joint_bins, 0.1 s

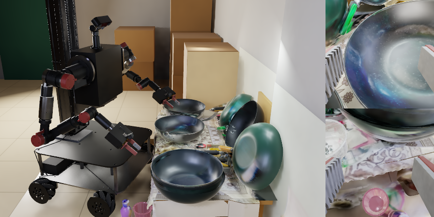R joints 83 -82 -89 -129 10 70 -1, 366 -303 160, 78 6 -62, 9 -100 2, 52. L joints -37 -52 95 -141 8 18 -17, 354 373 174, 83 -37 -42, -47 -87 -17, 56. Camera 978 -1620 909, -32 88 -34, 94 34 0

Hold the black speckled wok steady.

138 121 121 137 124 128 126 157 138 149 118 131 122 116 130 175
